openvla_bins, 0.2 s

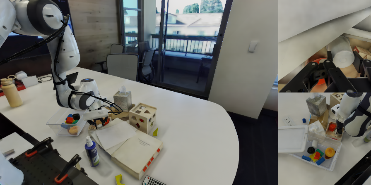R -262 225 932, 5 86 52, -97 16 -18, 40. Camera 666, -1 -89 -45

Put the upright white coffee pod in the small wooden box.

128 128 128 128 128 128 0
